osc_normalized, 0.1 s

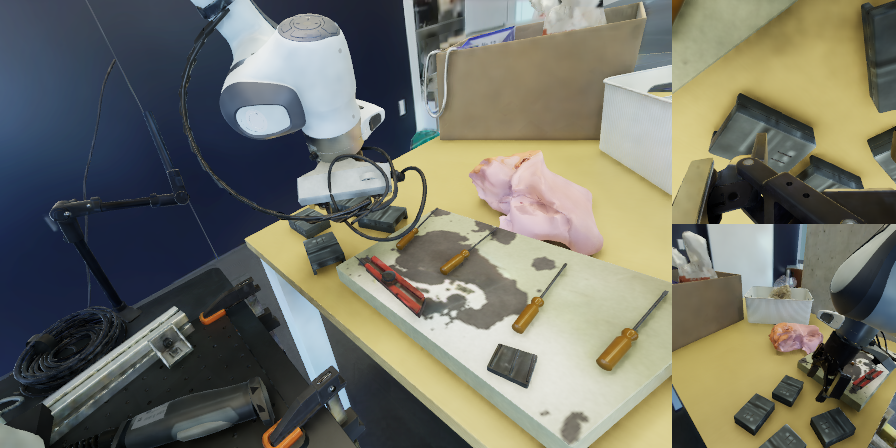R 585 127 73, 21 30 -93, -80 60 2, 87. Camera 294 -361 377, 39 78 -49, 81 -55 -22

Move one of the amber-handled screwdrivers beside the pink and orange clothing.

[0.021, -0.076, 0.010, -0.042, 0.043, -0.095, -1.00]
